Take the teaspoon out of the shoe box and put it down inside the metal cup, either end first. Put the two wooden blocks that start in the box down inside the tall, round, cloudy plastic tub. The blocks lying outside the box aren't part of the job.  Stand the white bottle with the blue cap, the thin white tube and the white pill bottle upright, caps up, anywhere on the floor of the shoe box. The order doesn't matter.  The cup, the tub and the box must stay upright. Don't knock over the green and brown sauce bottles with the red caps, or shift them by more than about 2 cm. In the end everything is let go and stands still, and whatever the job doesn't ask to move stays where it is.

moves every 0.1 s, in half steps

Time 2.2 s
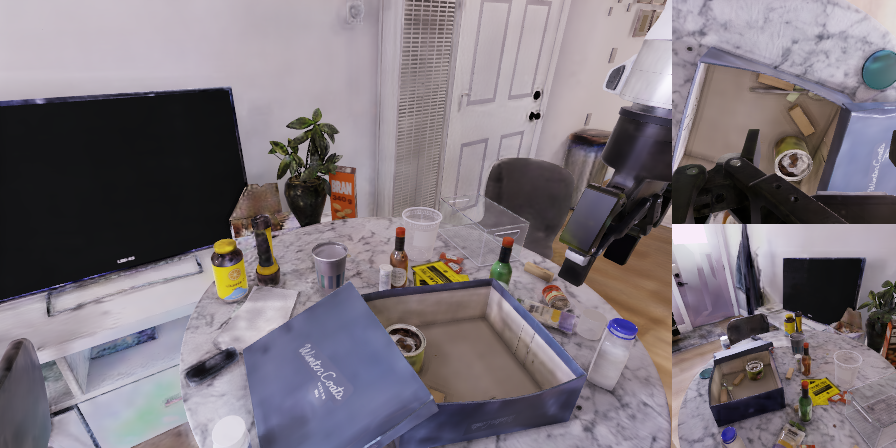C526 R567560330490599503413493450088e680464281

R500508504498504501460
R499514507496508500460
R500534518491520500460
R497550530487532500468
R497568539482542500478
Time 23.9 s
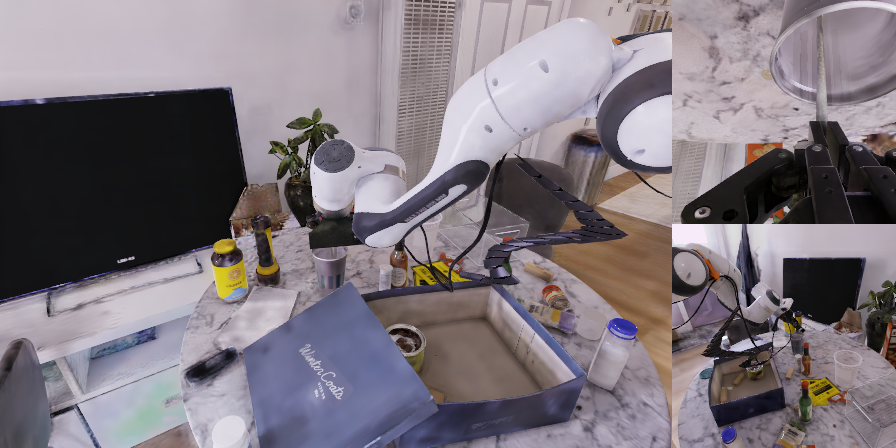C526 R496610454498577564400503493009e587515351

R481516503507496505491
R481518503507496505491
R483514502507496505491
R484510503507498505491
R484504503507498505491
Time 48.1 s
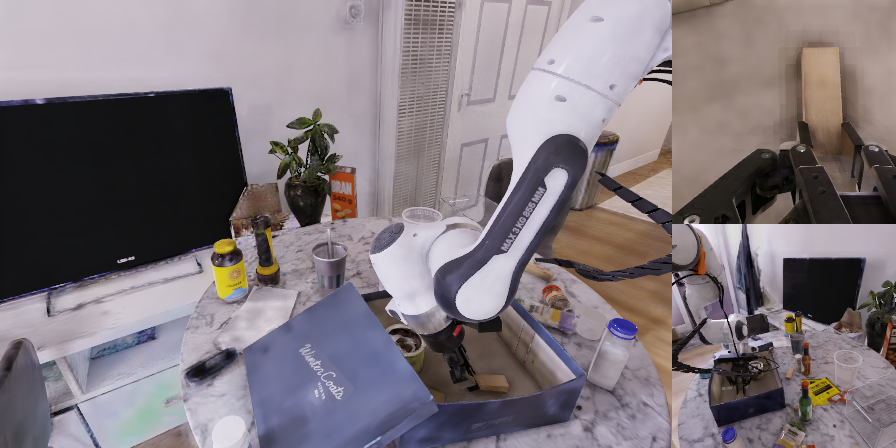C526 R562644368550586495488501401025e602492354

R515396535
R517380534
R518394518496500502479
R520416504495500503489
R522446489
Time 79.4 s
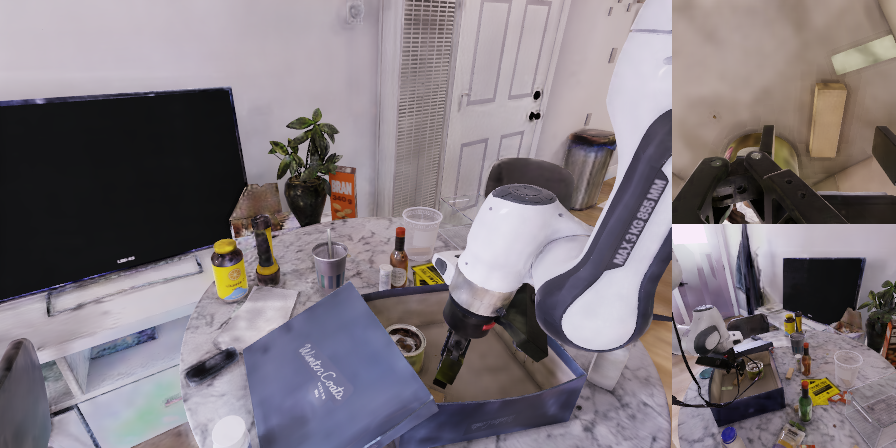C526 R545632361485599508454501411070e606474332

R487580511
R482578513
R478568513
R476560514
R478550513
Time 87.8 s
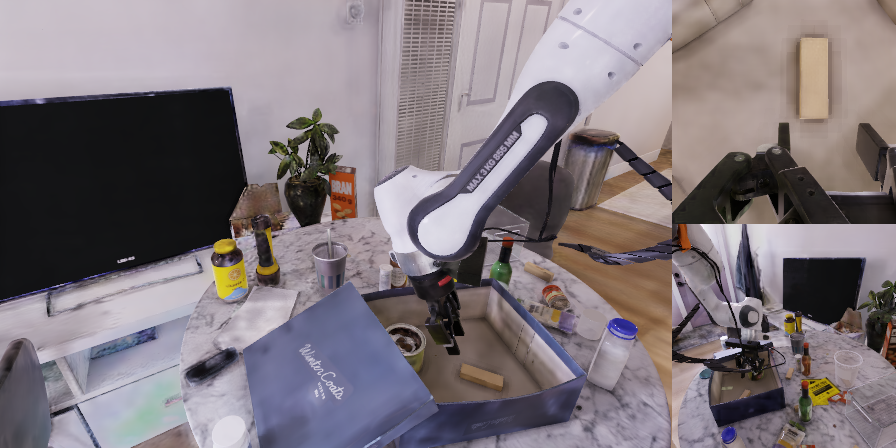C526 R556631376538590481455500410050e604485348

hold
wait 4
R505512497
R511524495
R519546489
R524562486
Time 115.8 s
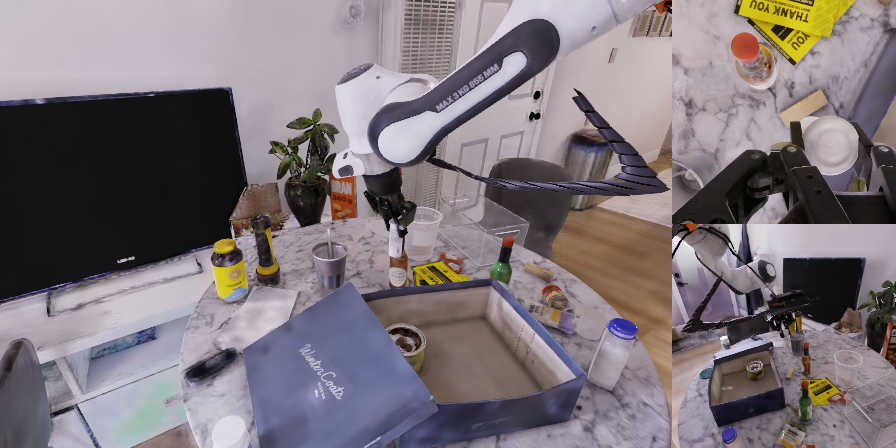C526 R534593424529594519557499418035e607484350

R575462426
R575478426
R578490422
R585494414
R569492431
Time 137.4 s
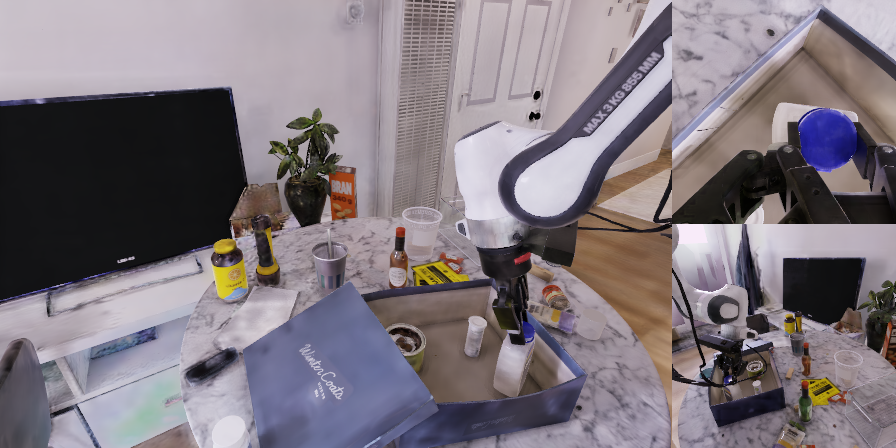C526 R577613364528593477442497418039e626463334

R500526513508498498490
R500526513506498499490
R500520513506500499490
R500520513506500499490
R500522513506500499490
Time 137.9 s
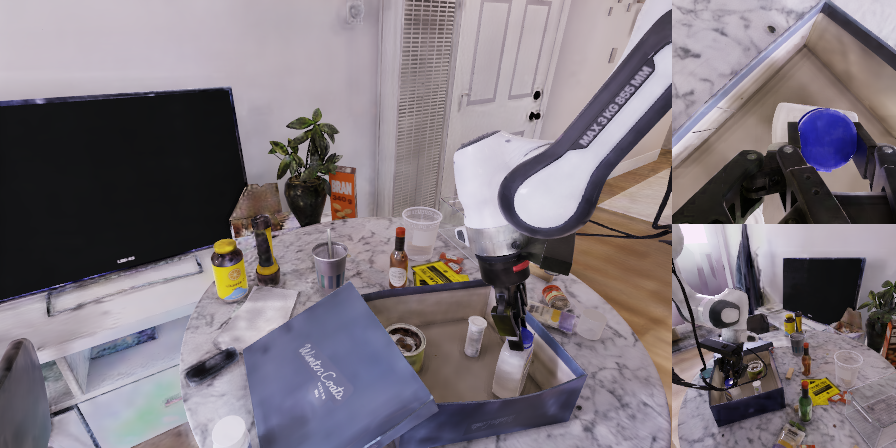C526 R577617364528593478443497418039e624465336

R500518513506500499490
R500514513506500499490
R500510513506498499490
R498506514506498499490
R498504510
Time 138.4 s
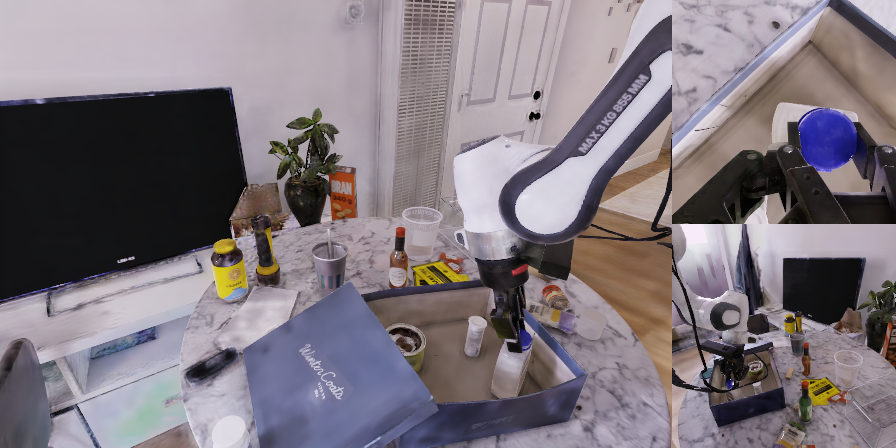C526 R577618365528594479443499418039e624465337

R498502505504500500518
R499502503502500499518
R499502503500500500518
R500502500500500500512
hold
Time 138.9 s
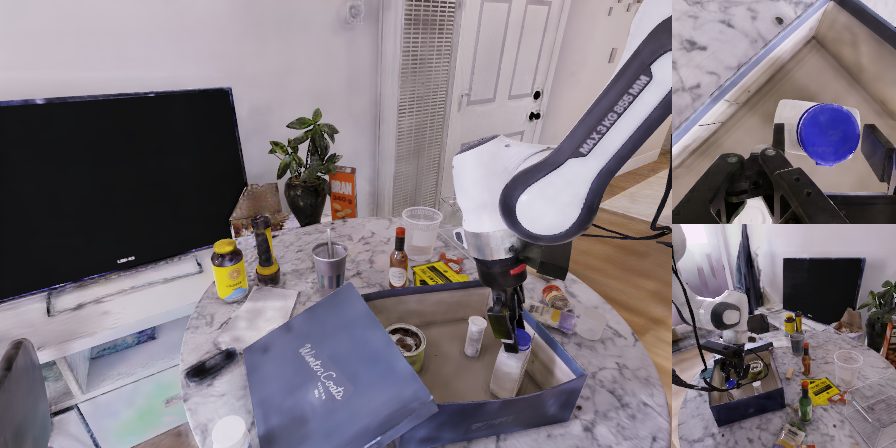C526 R577618366528594481443500418057e623465337

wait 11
R498486501
R497472504
R487436504500500500521
R478400504500498500521
R454404492499496503519
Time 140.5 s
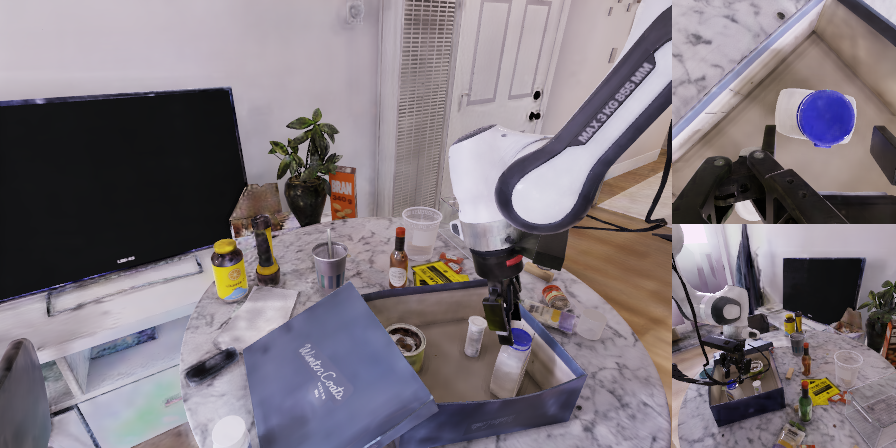C526 R574613368528594482443501418072e624464335

R433424477501492506510
R419450462499490507500
R441472462495494504500
R440486463495494504500
R432494466495494504500
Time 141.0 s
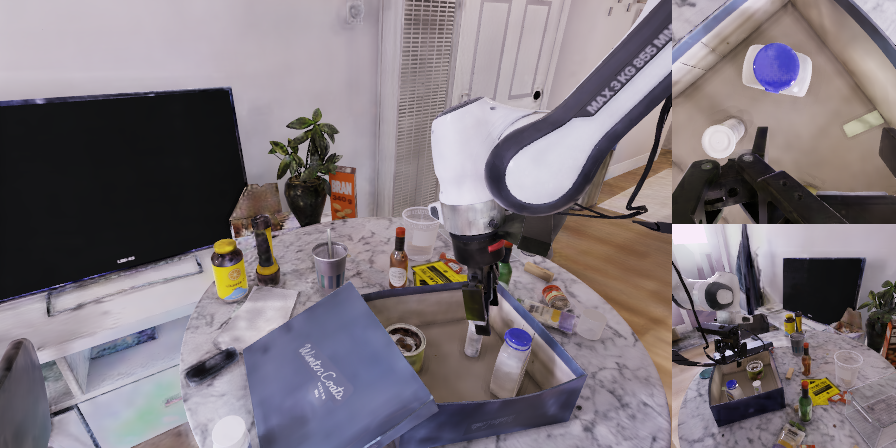C526 R561605364524596487449501414078e625463331

R419498466496494506500
R432502471495496504500
R426504472496496506500
R420506472497494508500
R408506471500492509500
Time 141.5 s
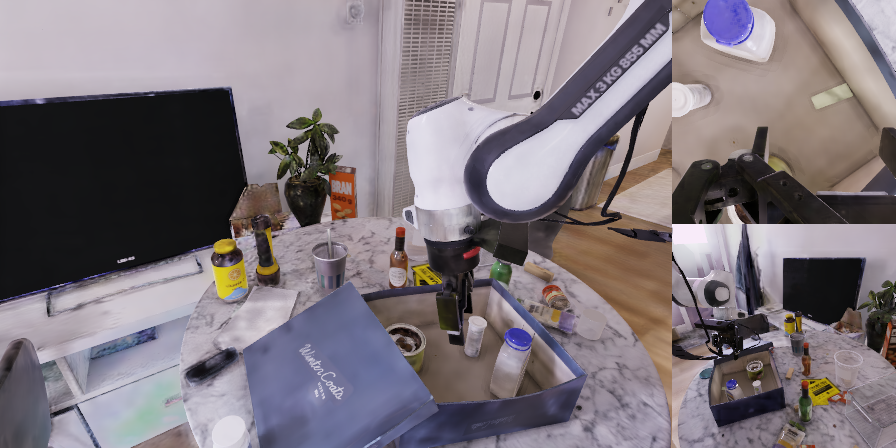C526 R548605359520597488454499411078e620465332

R426506476499494507500
R424508477501494506500
R419508480501492506500
R409508478502490508500
R426506481501492506500
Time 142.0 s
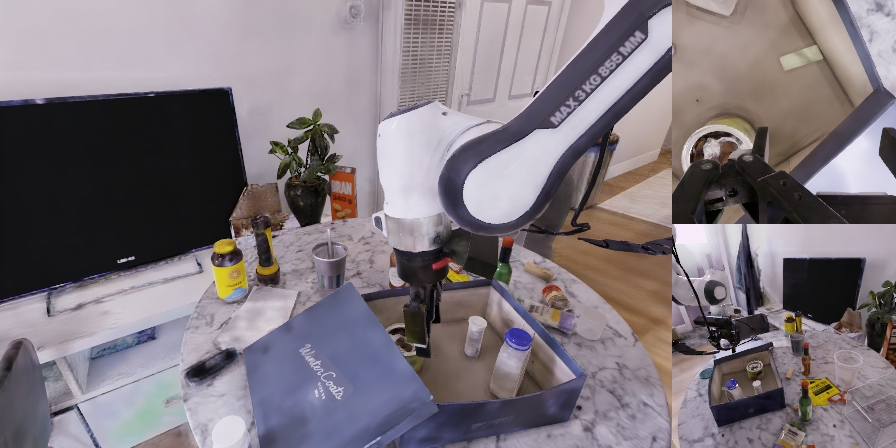C526 R533606354516598491459498409078e614469333

R423508480501492506500
R419508480502492508500
R406508477502490508500
R426508481501492506500
R423508480501492506500
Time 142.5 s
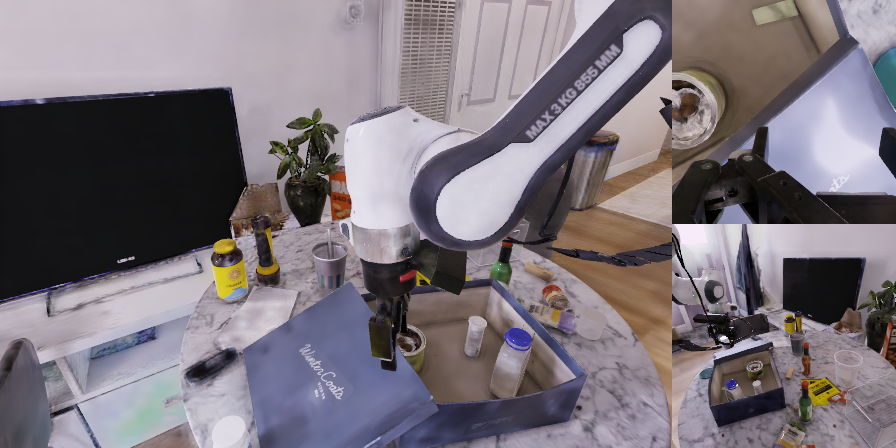C526 R520607349511599493464498407078e608473333

R419508480502492508500
R406508477503490510500
R424506481501492506500
R421508480501492506500
R417508480501492506500
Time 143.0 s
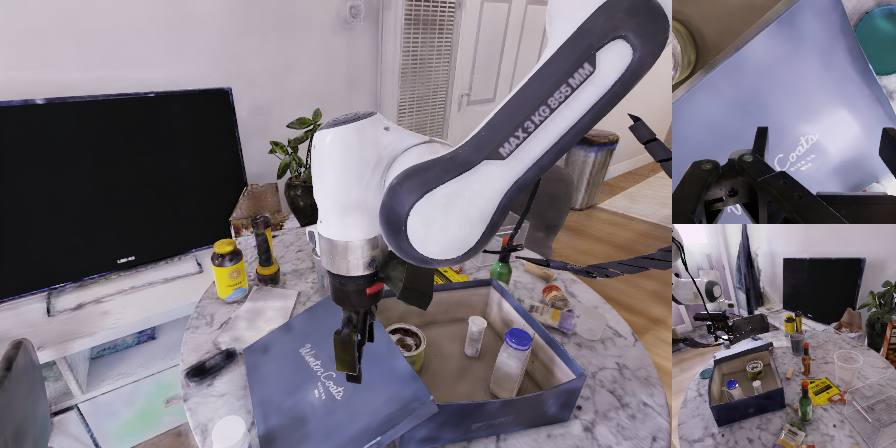C526 R506608346506600496470498405078e602478333

R406508477502492508500
R426508481501494506500
R423508480501492506500
R417508480503492505500
R405508478504490507500
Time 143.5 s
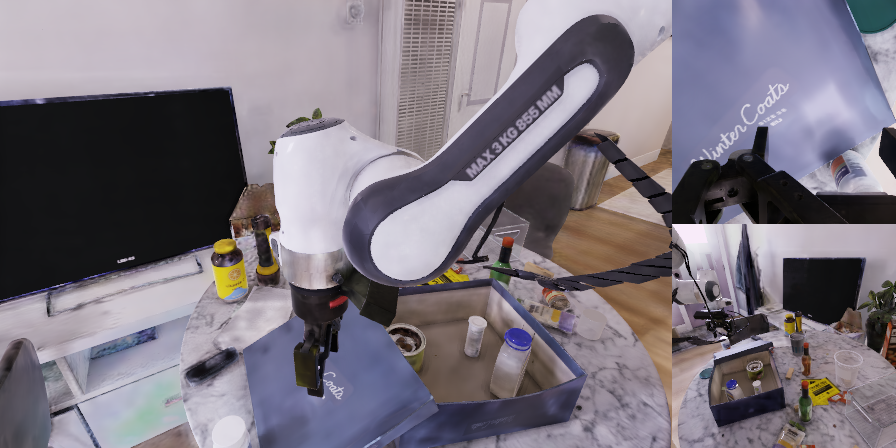C526 R492608341500600498476498403078e596484333

R424508481503492505500
R424510481503492505500
R421510483503492505500
R412508483503492505500
R427506487502494504500
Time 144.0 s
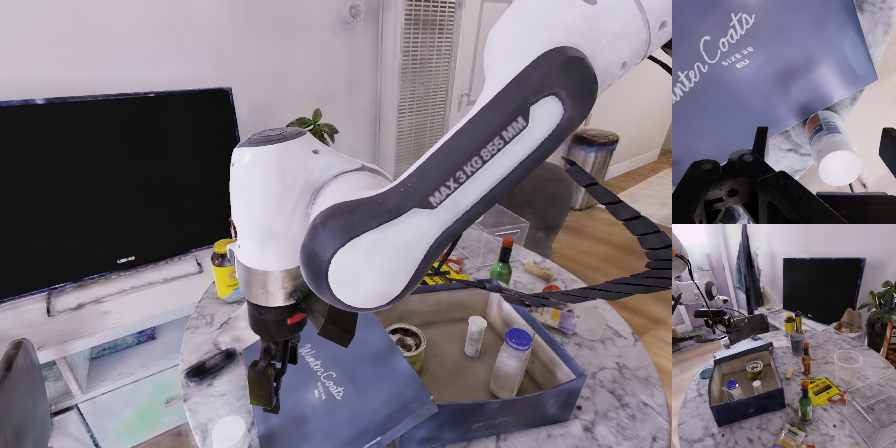C526 R477609336494600500481499402078e589492331

R434508488501492502500
R441508493503492501500
R446506495503492501500
R454506496502492499500
R461504497502494499500
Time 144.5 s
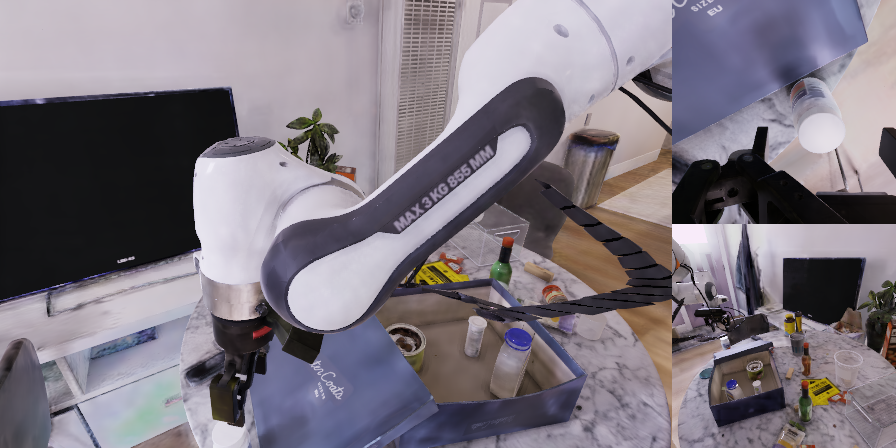C526 R467610333490600500484499401078e584499329

R469504500502494499500
R479504503503494496500
R484502503503494496500
R484502503503494496500
R483502502501494497500
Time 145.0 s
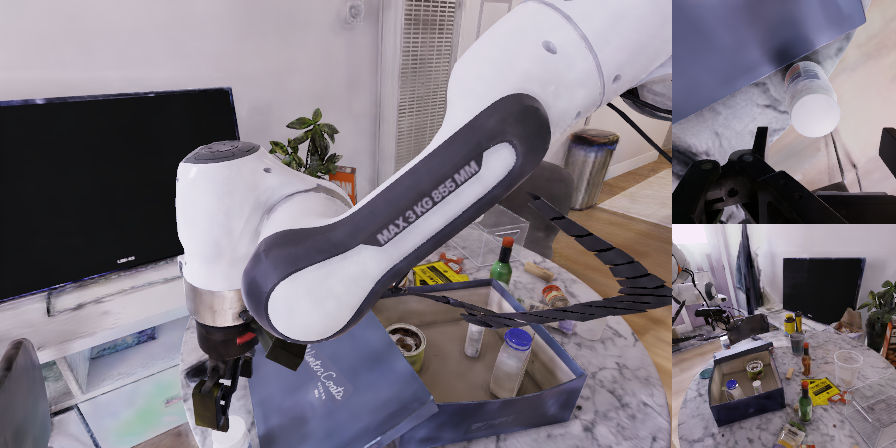C526 R462610332488599501485499401078e582503328

R483502502501494497500
R486502503500494496500
R491502504502494495500
R496502506502494495500
R501502506502494495500
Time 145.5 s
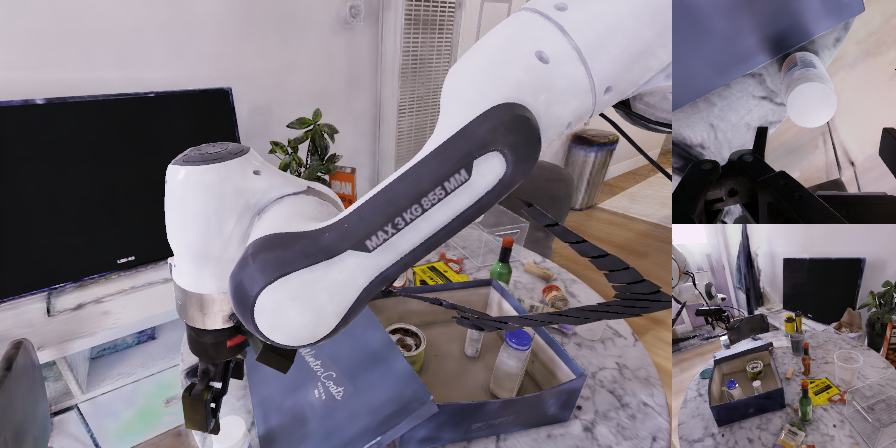C526 R460610331488599501486500401078e581506328

R504502507500496496500
R504500507500496496500
R503500505
hold
hold
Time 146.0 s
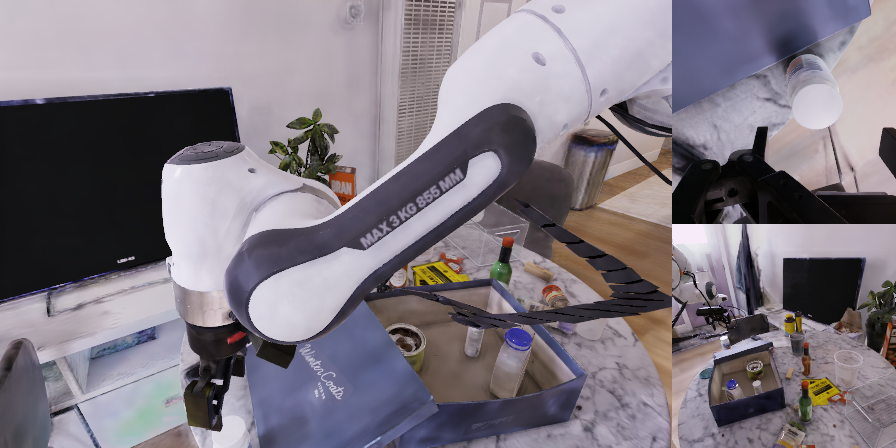C526 R460610332490599502488501401078e580507328

hold
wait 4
R499510498
R498522496
R495546498
R489566496
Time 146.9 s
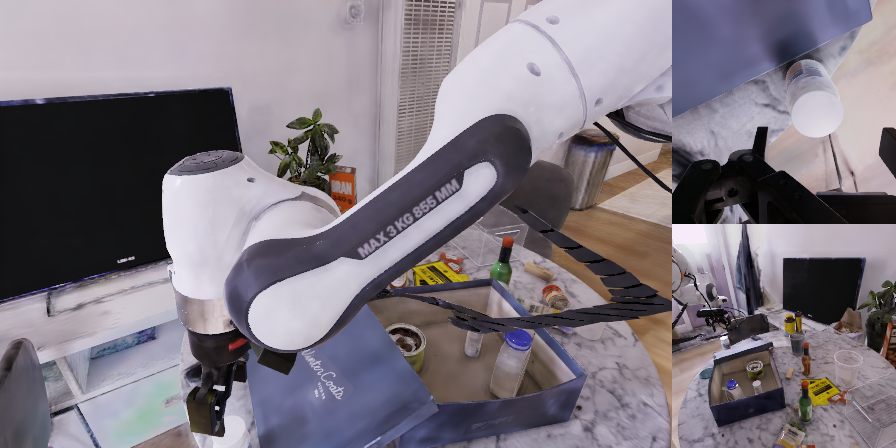C526 R461614332491600501488500401078e580509328

R486574498
R481574498
R479560499
R480546501
R480534501
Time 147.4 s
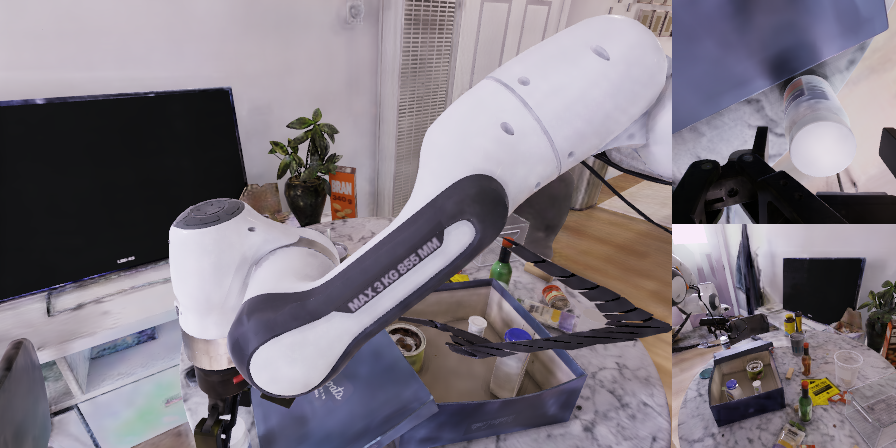C526 R461626331493600501488500401078e577517327

R483528502
R483526502
R486526503
R486524503
R486522503
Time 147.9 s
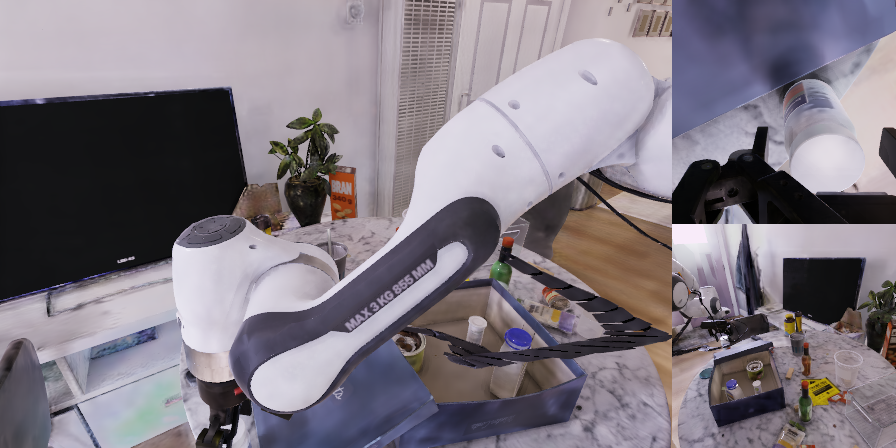C526 R460631331493600501488500401078e576520327

R486514503
R486508503
R486504503
R488502503
R492502502
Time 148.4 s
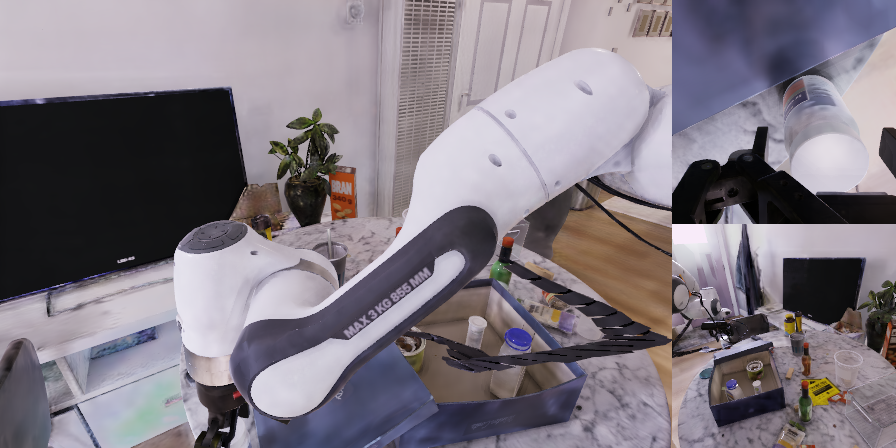C526 R459632331491600501488500401078e576522327

R496502502
R498502501501498502460
R501500502502498499460
R503500501502500499460
R503500501502500499460
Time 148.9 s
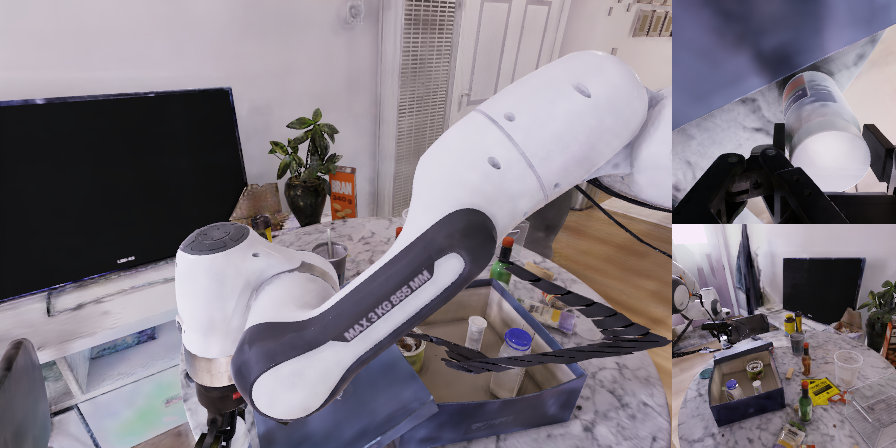C526 R458632331490599501488500401053e576522327

R503500501502500499460
R503500501502500499460
R503500501502500499460
R503500501499502498460
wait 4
R501490502
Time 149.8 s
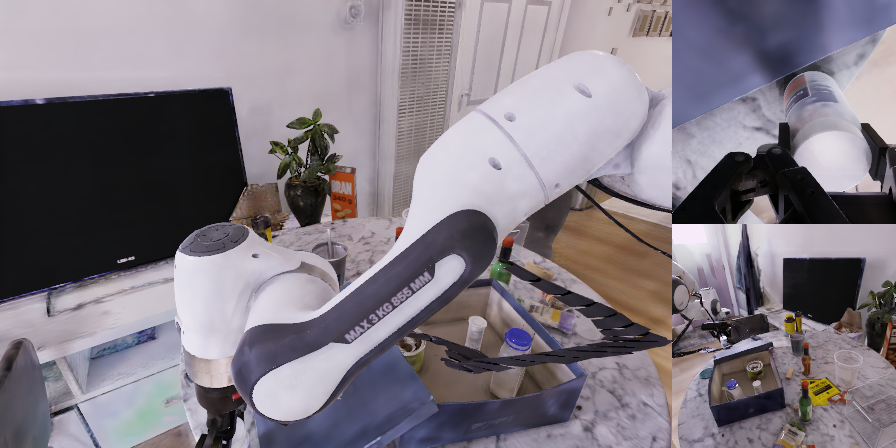C526 R458632331490599501489500401050e576522327

R498480501
R490450498
R485422496
R482400491
R484386486
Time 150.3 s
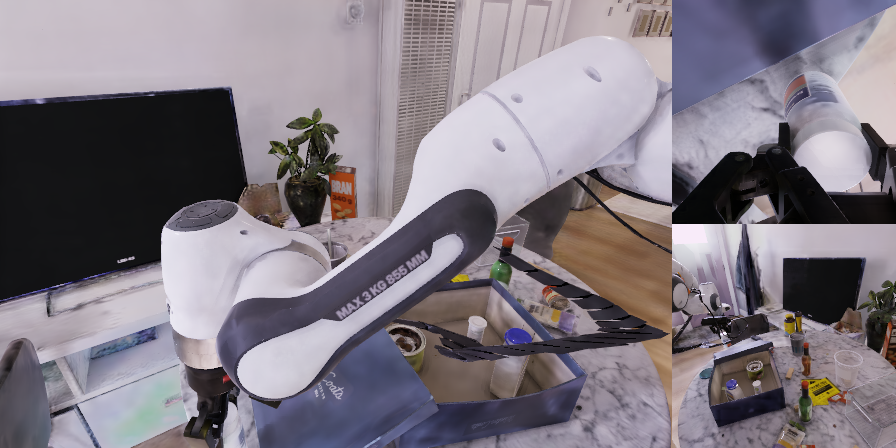C526 R456624333490599502488501401050e576521326

R489402483
R496424482
R501454484
R506476484
R506486484
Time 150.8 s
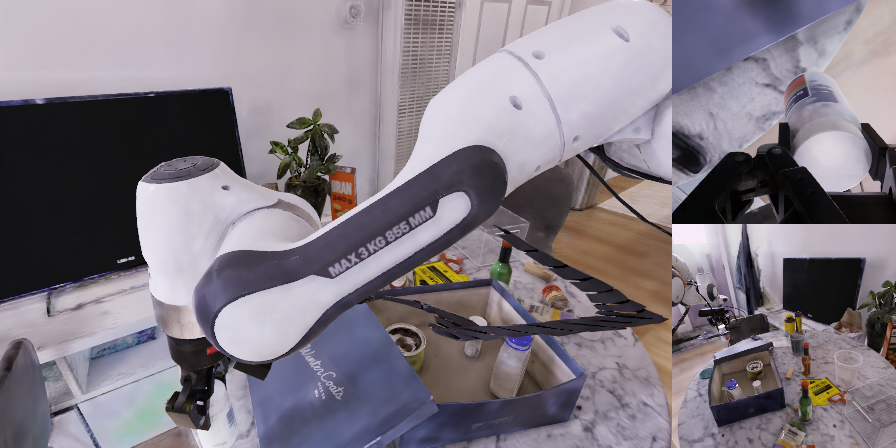C526 R454614333490599503488502401050e577517325

R506488484
R506488484
R506488484
R505488487
R505488491
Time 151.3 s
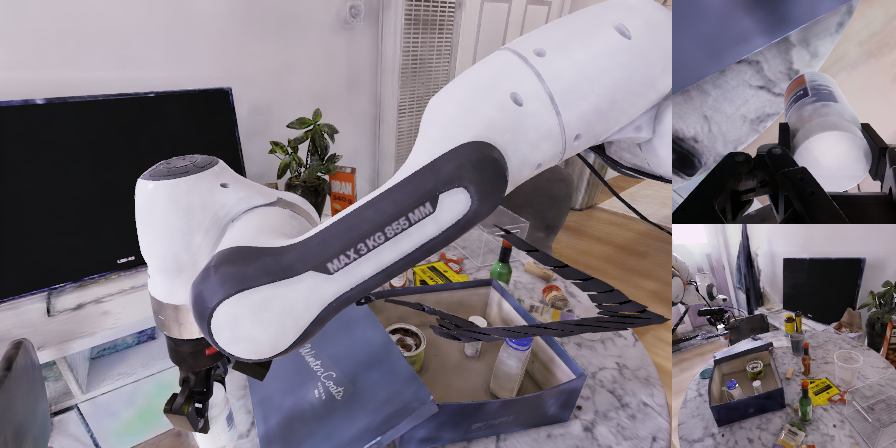C526 R454613331490599501487500401050e577517325

R505492496
R504496498
hold
R503502501
R503504501
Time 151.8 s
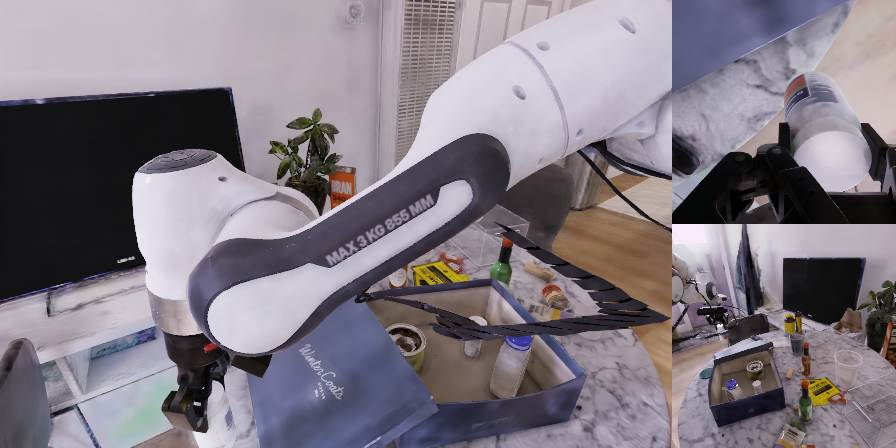C526 R454612331490600501488500401050e577516325

R503502501
hold
hold
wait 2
R510490506
R520480510
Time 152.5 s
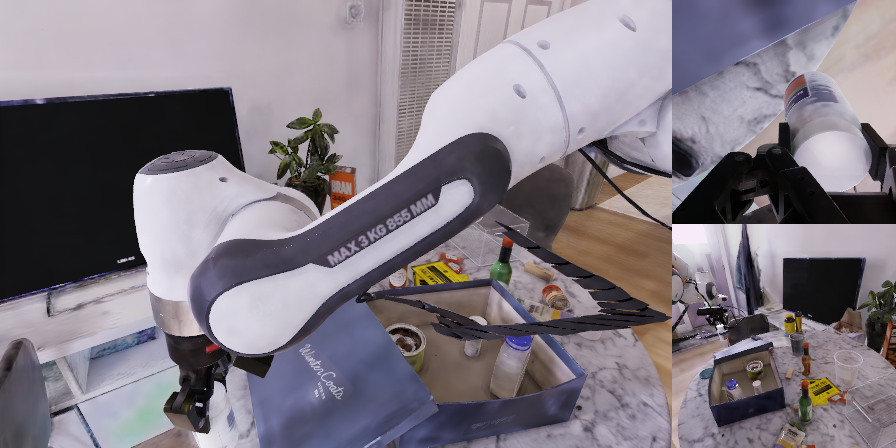C526 R455612331491600501488500401050e578514326

R548456521501506502490
R571436532501510502490
R602422539501514502490
R624414544501516502490
R626426539501516502490
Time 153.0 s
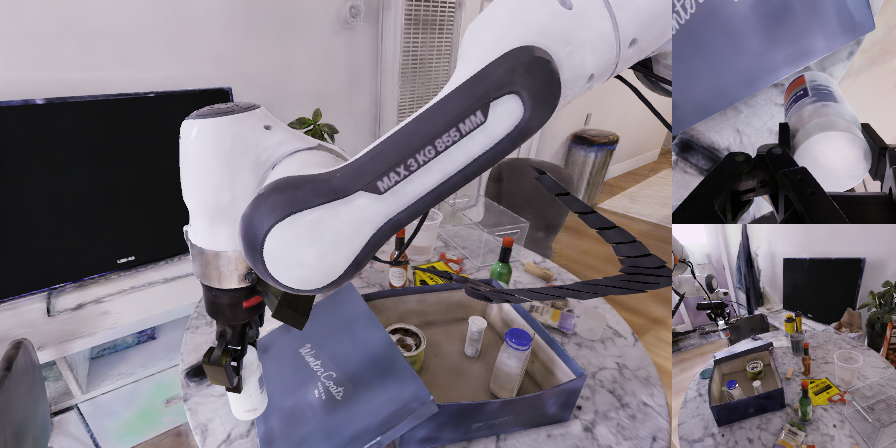C526 R468601338492600502483500401050e586497329

R621440530501514502490
R611452522500514504490
R578468509500510504490
R571472510500510504490
R569474513501510506490
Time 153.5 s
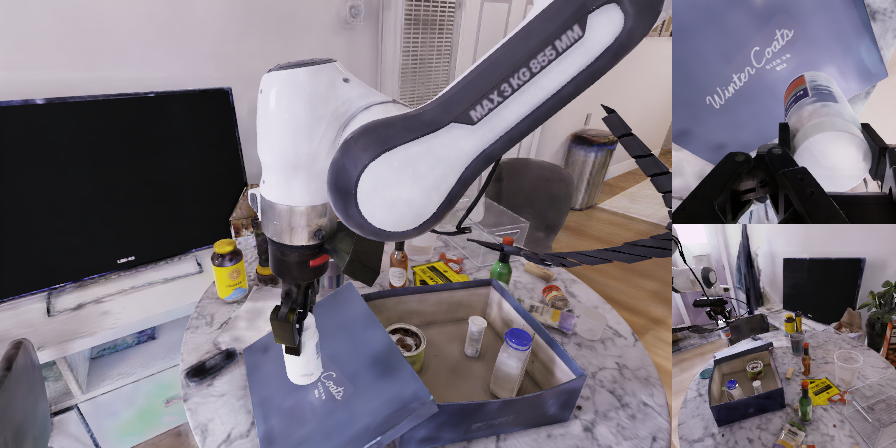C526 R486593345493600503478501403050e600479330

R574472519499512507490
R556474515499510507490
R558474518501510506490
R560476518502508508490
R566478521500508509490
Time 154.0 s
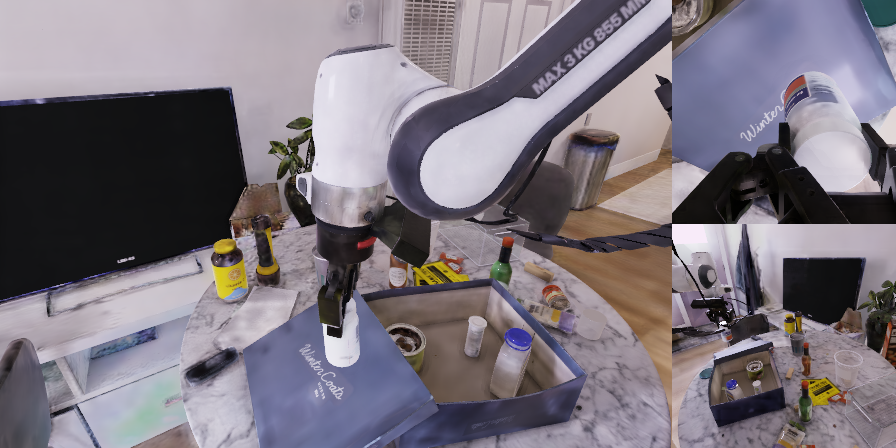C526 R501591350494600503471501404050e609471329

R550480516500506509490
R553482518502506508490
R557482521502504508490
R563484525502504508490
R546484522502504508490
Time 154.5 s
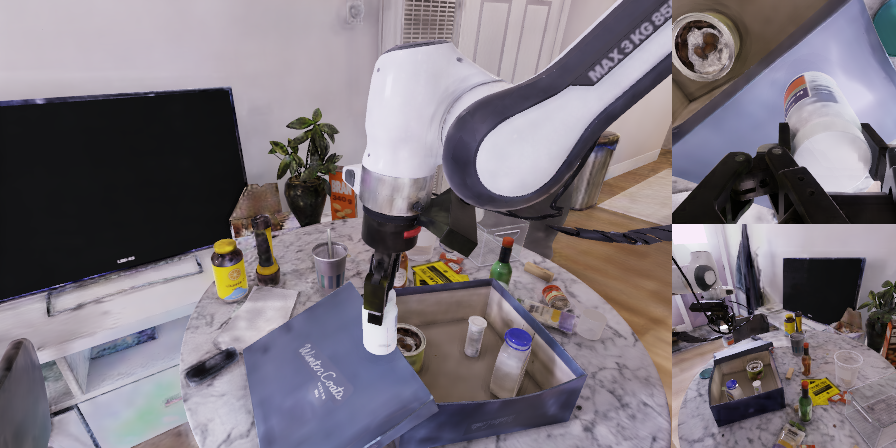C526 R516590355494600503466501406050e619465327

R549484523502504508490
R553486526502504508490
R560486531502504508490
R544486525504504507490
R544490527504504509490
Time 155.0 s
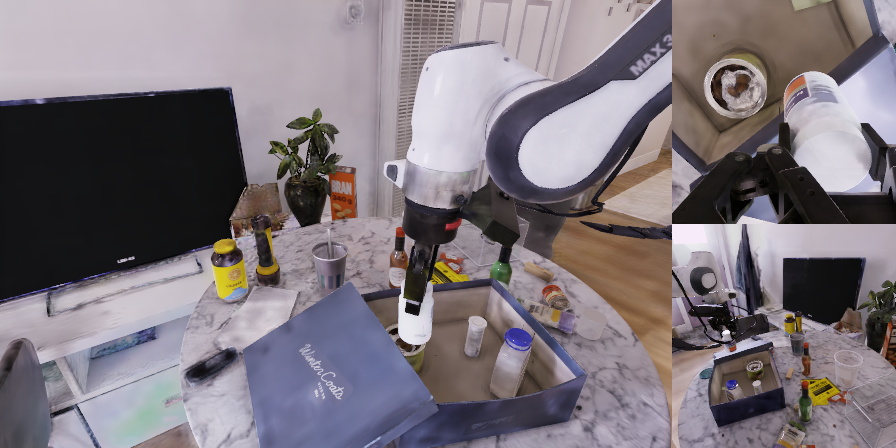C526 R530590360494600503462500408050e627461325

R547494528504504509490
R556500533504506509490
R538496528504504507490
R536506529504504507490
R534516528504506509490
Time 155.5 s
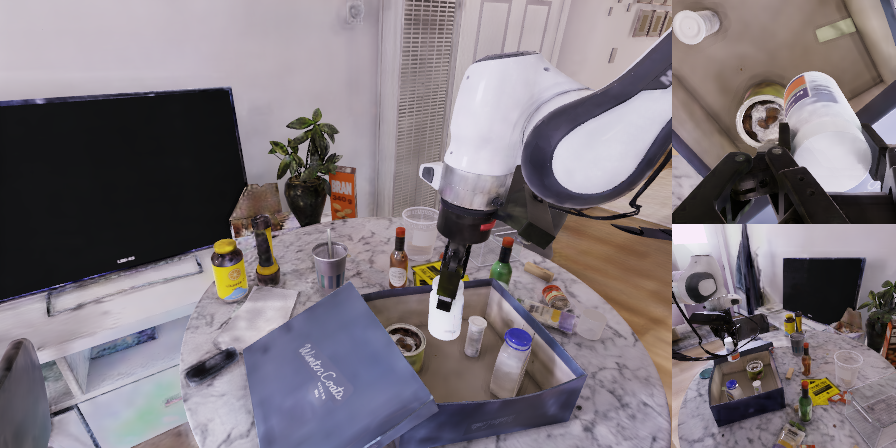C526 R543594364495600503457500410050e632458322

R540528532504508509490
R527522527504504507490
R517534525504504507490
R504546522504506507490
R502562523504506509490
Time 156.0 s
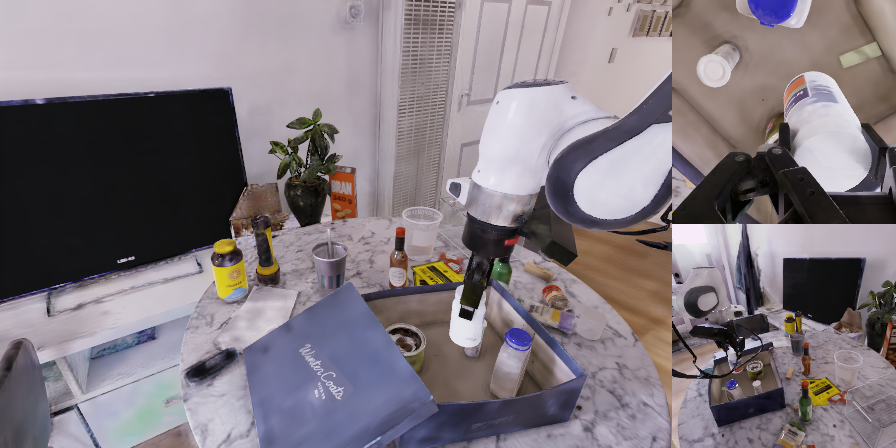C526 R554602368494600504452500412050e633459324

R490554520504504507490
R480566519504504507490
R469576518504504505490
R463584516504506505490
R461566515504504505490
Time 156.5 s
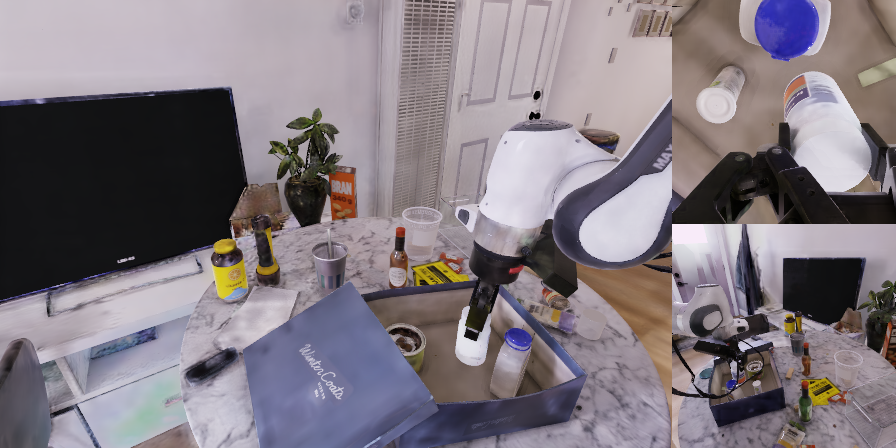C526 R558615368494600504448500415050e627462330

R455562513503502505490
R452554515504500507490
R448550516505500506490
R448544516505498506490
R447540515504498505490
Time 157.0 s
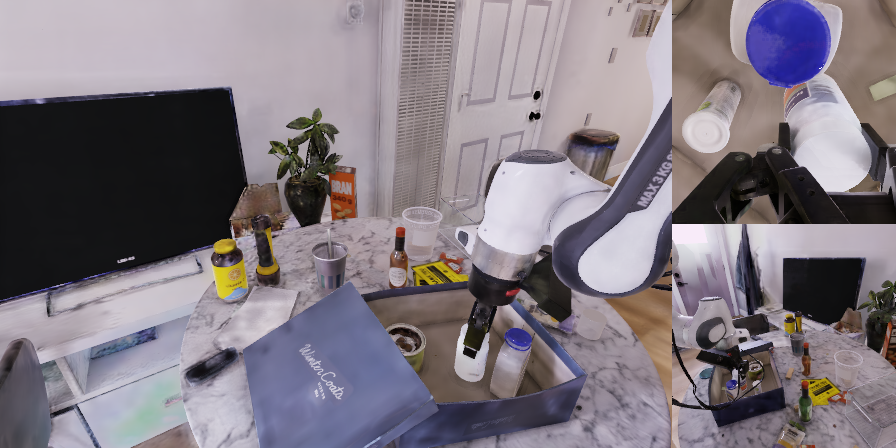C526 R559624368494600504447500415050e620467335

R449534514503498505490
R450530516503498505490
R450528516505498506490
R452522517505498506490
R452524515504498505490
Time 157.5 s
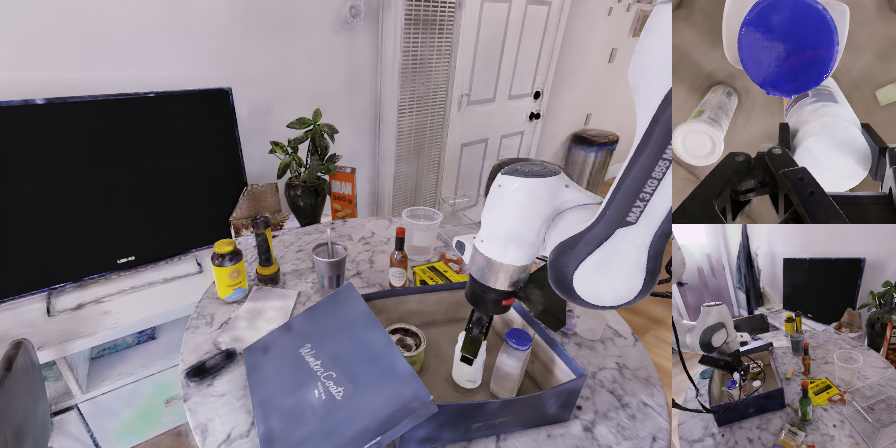C526 R559628368494600504447500415050e616469337

R452524515503498505490
R452522515503498505490
R452518515504498507490
R453512514505498506490
R453510514505498506490
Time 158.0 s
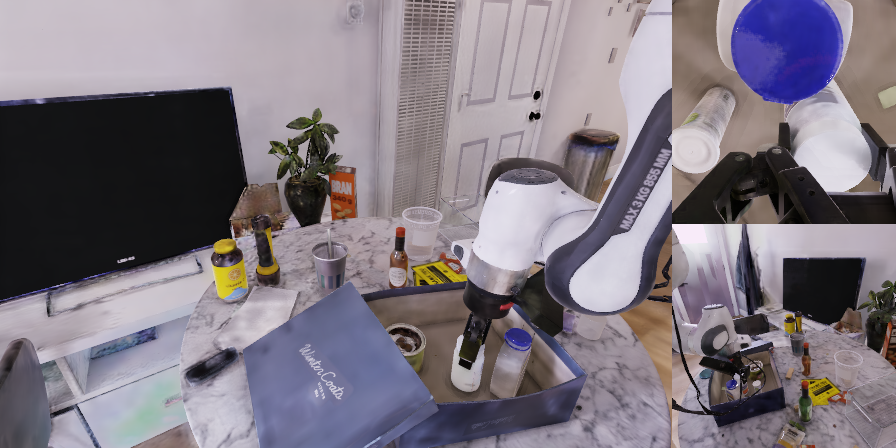C526 R558630369494600504447500416050e614471338

R455508513504498505490
R455506513503496505517
R461506512503498505517
R471506510502498504517
R484506503501500502512
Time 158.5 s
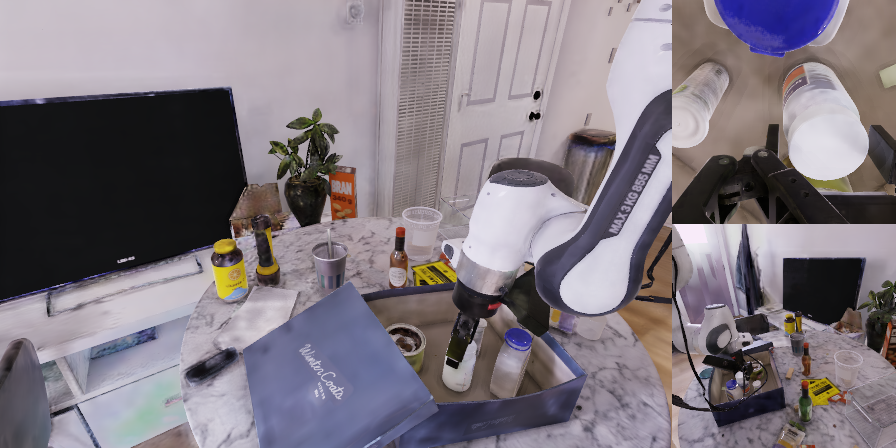C526 R553631370491599506447500415065e613472339

R495504498
hold
R503498496
R504496498
R504496500
R504496500
R504496500
R504496500
R504496500
R504496498
R504496498
R504496498
R504496500
R504496498
R504496498
R504498498
